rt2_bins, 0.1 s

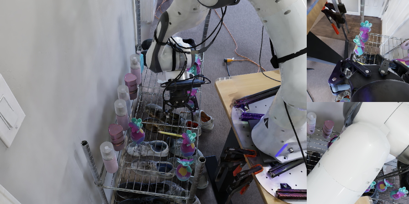R 281 -182 -86, -6 69 -72, 100 5 -4, 87. Camera 448 477 856, -5 -64 -77, -100 8 -1

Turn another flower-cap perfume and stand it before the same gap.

0 128 128 128 128 128 129 1
